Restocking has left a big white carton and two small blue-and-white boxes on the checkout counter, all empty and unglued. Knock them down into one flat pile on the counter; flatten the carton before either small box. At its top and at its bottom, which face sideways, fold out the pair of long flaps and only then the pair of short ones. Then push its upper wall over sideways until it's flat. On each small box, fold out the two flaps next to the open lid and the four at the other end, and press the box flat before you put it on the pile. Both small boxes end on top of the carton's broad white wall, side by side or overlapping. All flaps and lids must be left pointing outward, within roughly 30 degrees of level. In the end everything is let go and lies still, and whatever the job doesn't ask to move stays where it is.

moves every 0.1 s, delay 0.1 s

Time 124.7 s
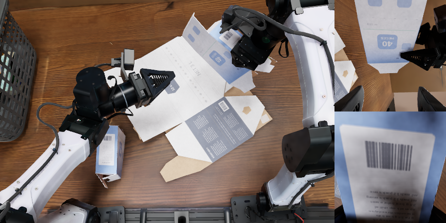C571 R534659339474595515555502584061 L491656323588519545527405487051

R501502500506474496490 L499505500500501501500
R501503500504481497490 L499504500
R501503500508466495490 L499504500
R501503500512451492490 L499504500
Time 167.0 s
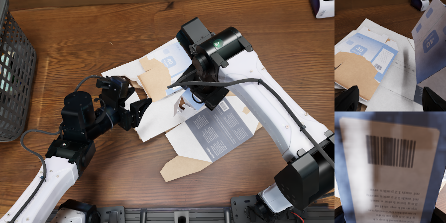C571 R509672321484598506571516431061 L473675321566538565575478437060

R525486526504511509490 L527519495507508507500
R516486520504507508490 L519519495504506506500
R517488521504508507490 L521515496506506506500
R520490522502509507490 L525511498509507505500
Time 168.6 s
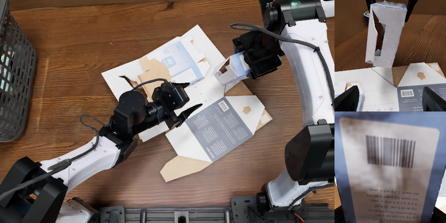C571 R536670339476596513539522411061 L507675321584522550547515413060

R494495502 L518500501507504502500
R495497502 L515498501506504502500
R497500500 L515497500506504501500
R498501499 L514498500506504501500
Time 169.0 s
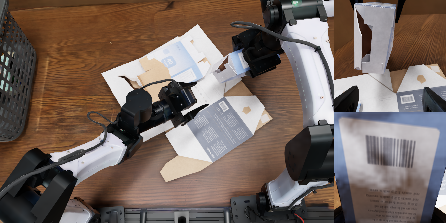C571 R535669340474595514539524411061 L510675321585521548544519412060

L515499499506504501500
L514499499505504501500
L511498499504503501500
L508498499504502500500
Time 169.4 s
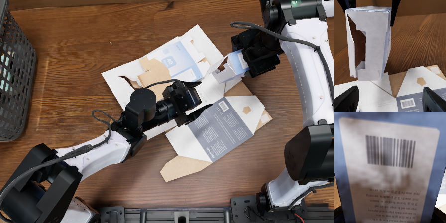C571 R535669340473595514539524411061 L513676321586521546541522412060

L507498499503502500500
L506499499
L506500499
L506500499
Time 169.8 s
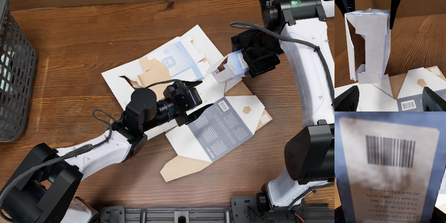C571 R535669340473595514539524411061 L513675321587520545541523412060

L505499499
L503498500
L502498500
hold
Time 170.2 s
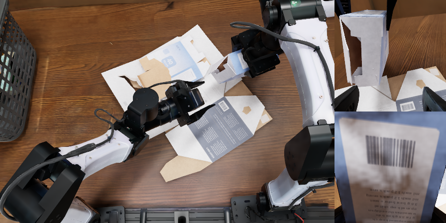C571 R535669340473595514539524411061 L514675321587520545540524412060

hold
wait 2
L513504506504498501500
L526508511509497502500
L522510510507497503500
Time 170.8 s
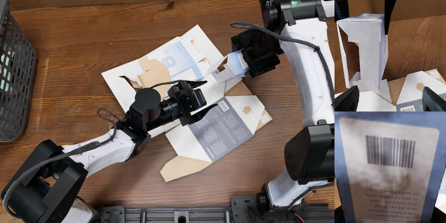C571 R535669340473595514539524411061 L520675321588517544539528412060

L514513511503496504500
L511509514500496503500
L506498513501497501500
L499491510501499499500
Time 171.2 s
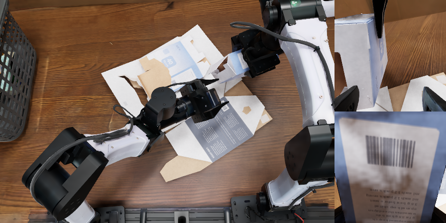C571 R535669340473595514539524411061 L525678324587518546539532414060

L492488510
L489487512
L486495516499499501500
L485500518498499501500
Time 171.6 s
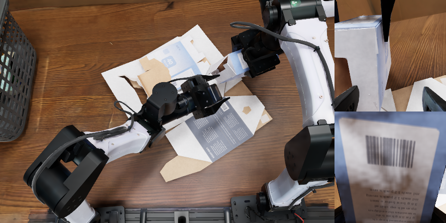C571 R535669340473595514539524411061 L524677327587518546539531414060

L490501515
L494501513
L502504510
L506506509499499502500
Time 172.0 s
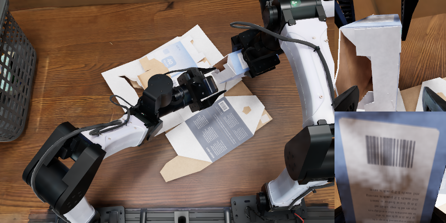C571 R535669340473595514539524411061 L523675331587518546539531414060

L508507508
L507507506
L506507505
L507506504
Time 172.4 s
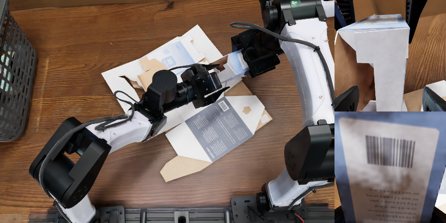C571 R535669340473595514539524411061 L525676333587518546539532414060

L504506503
L502503501499499500500
L501501499500501499500
hold
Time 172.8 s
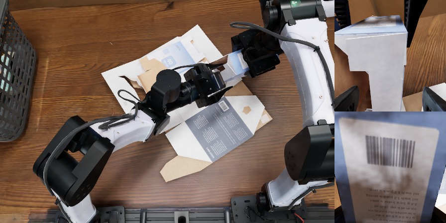C571 R535669340473595514539524411061 L527676334587517546539532414060

L500502500
L500503499
L500503499
L500502500
L500503499
L500502499
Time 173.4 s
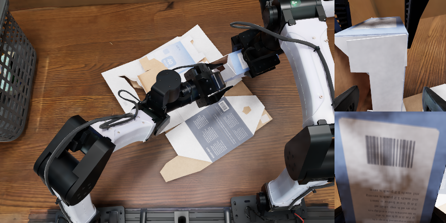C571 R535669340473595514539524411061 L527676334587517546539533414060

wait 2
L497506493498498501500
L495511487498497502500
L494509480498497502500
L491507477499497501500
R499499502 L491503473
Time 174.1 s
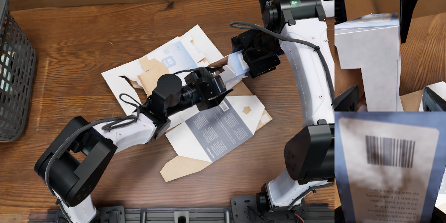C571 R535669339475596513540522411061 L526678330586517548541533415060

R498499502 L492502471
R498499502 L493501472498501500500
R498499502 L491498477499501500500
R499499502 L477494481
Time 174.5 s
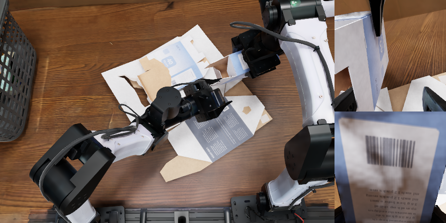C571 R535669339474596513540523411061 L526680323587519546538533414060

L463493483499498499500
L460492484499498500500
L469491503
L480492515498499500500
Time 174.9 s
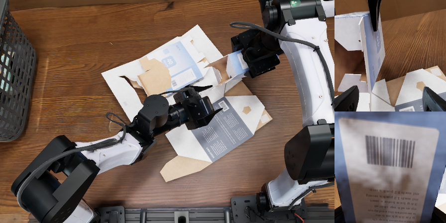C571 R535669339473595513540523411061 L518677320587518546539532414060

L487496520
L491489520
L492489518
L492495515
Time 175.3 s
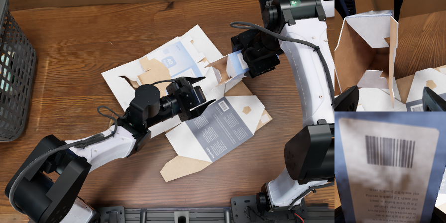C571 R535669339473595513540523411061 L514675326587519547540530414060

L492497512
L493497511
L493498509
L495499507481496490500
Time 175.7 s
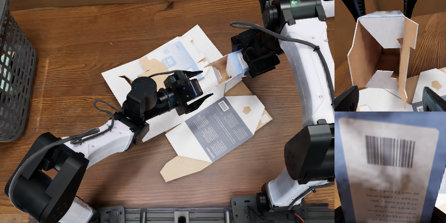C571 R535669339473595513540523411061 L513674329587519546540530413060

L495500505461492480500
L496500504444489472500
L495499505436487467500
L495498505432485464500
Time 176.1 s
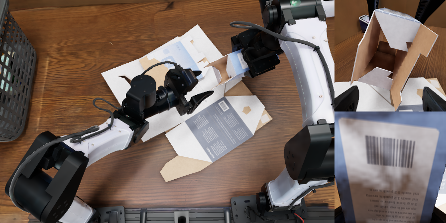C571 R535669340473595513540524411061 L513674328587519545548475416060

L495499505430485463500
L496499504429485463500
L496499504429485463500
L498496503450489472500
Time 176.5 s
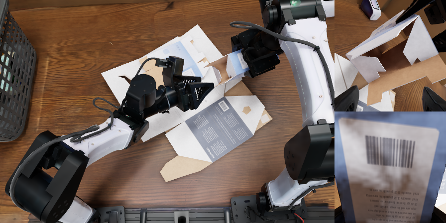C571 R535669340473595513540524411061 L513674328587519545538417460060

L500493501470494482500
L500494501486497490500
L500496501493498495500
L499497501496499497500
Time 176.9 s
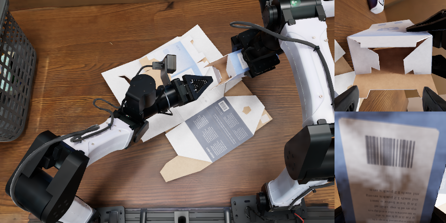C571 R535669340473595513540524411061 L514673329588517545530407478060

L498498501
L498498502
L499498501
L499498501
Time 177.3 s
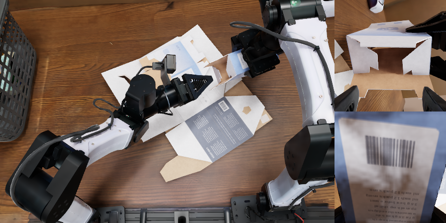C571 R535669340473595513540524411061 L514673328588517545529407479060

L499498501
L499498501
L499499501
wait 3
L499496504502503495490
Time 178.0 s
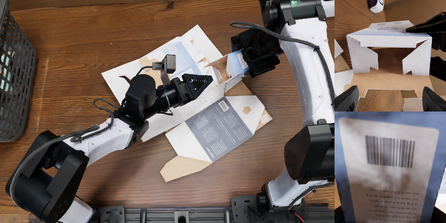C571 R535669340473595513540524411061 L514673328588517545529406480060

L498493508504507490490
L500496507502511488495
L502502503499514488500
L506500498499517488500
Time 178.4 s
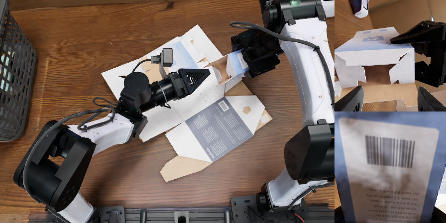C571 R535669340473595513540524411061 L513668332592501539514406470051

L506499498499518487500
L518504499496513493500
L526510501492508499500
L526508501493503501500
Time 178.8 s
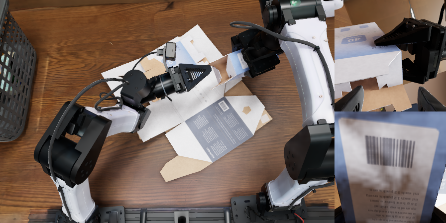C571 R535669340473595513540524411061 L517667334596490528500405468051

L526504501496502500500
L522505503497500501500
L519507505497499501500
L515506504497498501500
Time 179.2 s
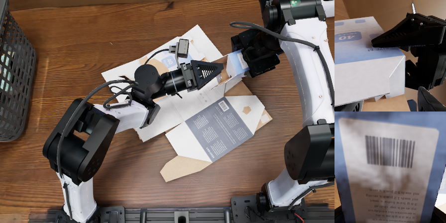C571 R535669340473595513540524411061 L524666334597490524498405470051

L514507504498498501500
L512507504498498501500
L512508504498498501500
L510508504498498502500
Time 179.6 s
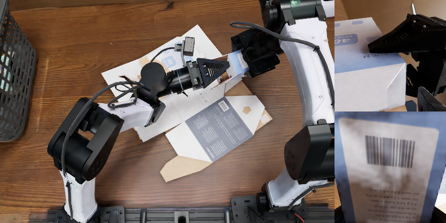C571 R535669340473595513540524411061 L527665335596490524498405470051

L508506500499500501500
L506503497501501500500
L505504497
L505505497
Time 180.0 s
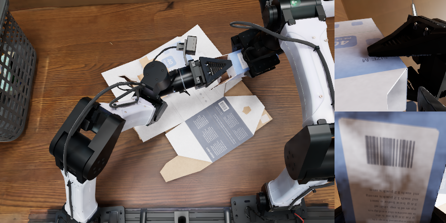C571 R535669340473595513540524411061 L528665336596490525498405470051

L505506497
L505506497
L505506497
L504505498
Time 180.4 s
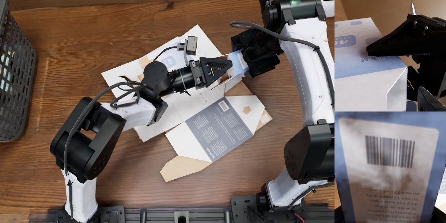C571 R535669340473595513540524411061 L529666335597490524498405470051

L502503499
hold
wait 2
L498496497499498501500
L496491493497497502500
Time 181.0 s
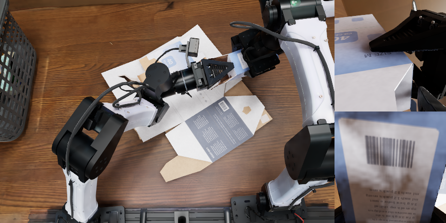C571 R535669340473595513540524411061 L529666335597490524498405470051

L493488490497497502500
L489482486
L486482484500498502500
L485486483499498504500
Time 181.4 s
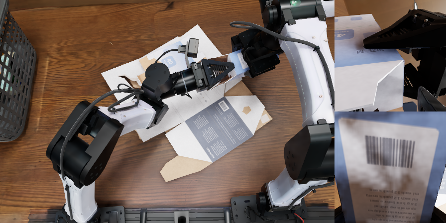C571 R535669340473595513540524411061 L528665333596494526501404473051

L487474485500497507500
L490462488502496509500
L491460488504495512500
L494459489505494513500
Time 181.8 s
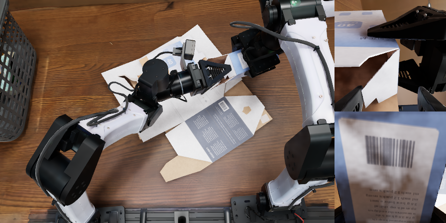C571 R535669340473595513540524411061 L525663330595510530516403482051

L496461491506494514500
L496463494506494514500
L483477493505494512500
L471490492503494509500
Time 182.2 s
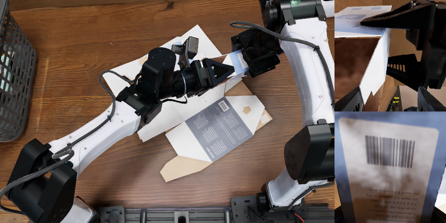C571 R535669340473595514540524411061 L525658327590529532535408485051

L472496493502495505500
L473490491502496506500
L471486492501495509500
L475499500501495509500
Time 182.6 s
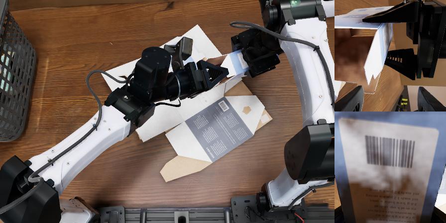C571 R535669340473595514540524411061 L519657323586538534544411488051

L482506510503495506500
L485522515501495506500
L488523512499496505500
L488535512497497507500
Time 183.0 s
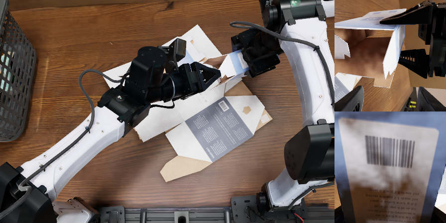C571 R535669340473595514540524411061 L516660326583542538550414487051

L487542511495497508500
L485550512494497509500
L486541508495497507500
L485542509496497507500
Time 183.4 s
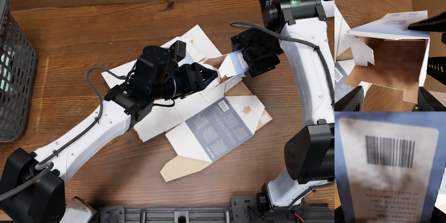C571 R535669340473595514540524411061 L514670329579548538555417490051

L484544512497497508500
L484538510496497507500
L498527509498498504500
L511512509500499501500
